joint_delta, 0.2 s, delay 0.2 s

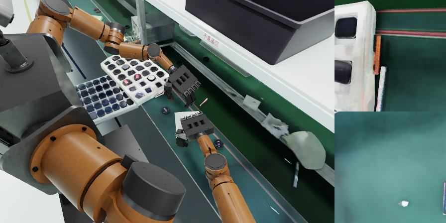R joints 123 -40 28 94 -46 3 -91, 382 -272 33, -12 -23 -96, -84 -49 23, 81, tips -95 -68 154, -126 -151 150, -103 -172 148, -37 -90 42, -19 -109 35. L joints -142 -89 -63 44 -78 -38 -108, 479 -40 73, -11 27 -96, 77 -58 -25, 81, tips -95 67 155, -125 151 153, -101 171 151, -37 91 42, -18 109 35. Camera 70 -559 823, 32 51 -80, 84 -54 0

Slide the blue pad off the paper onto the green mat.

R491491518485501524486499t500500500m500500500r500500500l500500500 L500500500500500500500499t500499501i500500500m500500500r500500500l500500500
